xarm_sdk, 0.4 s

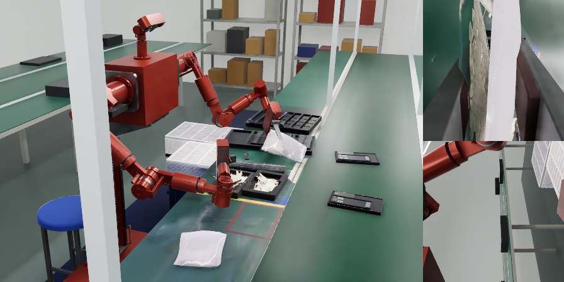R 322 14 149, -37 93 0, 0 0 -100, 71. L 485 382 91, 48 -75 -47, 25 -39 88, 13. Camera 896 -1679 841, -32 88 -34, 94 34 0
right.set_servo_cartesian([322.2, 14.2, 149.3, -90.1, 0.1, 21.8])
right.set_gripper_position(641)
left.set_servo_cartesian([484.5, 382.4, 91.0, 117.8, -0.1, 32.5])
left.set_gripper_position(121)

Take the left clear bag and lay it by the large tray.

right.set_gripper_position(652)
left.set_servo_cartesian([485.8, 380.5, 81.1, 120.0, 0.0, 32.6])
left.set_gripper_position(316)
